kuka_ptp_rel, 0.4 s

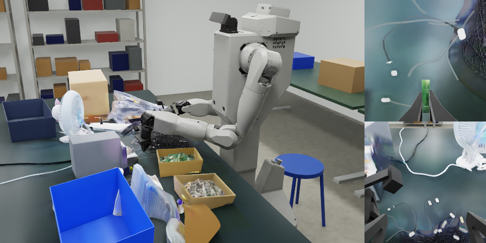R joints 30 -4 -4 127 -4 -25 1, 456 -255 159, 95 -1 -31, -1 -100 1, 89. L joints 15 -7 -30 -83 -76 48 86, 527 -139 39, 8 -27 -96, -96 -28 0, 8. Camera 966 1699 892, -32 -88 -34, -94 34 0

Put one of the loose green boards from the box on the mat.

R: GRIP(88.9)
L: PTP_REL {A1 -0.02, A2 -0.34, A3 -0.07, A4 0.83, A5 -0.39, A6 0.59, A7 -0.68}
L: GRIP(2.4)
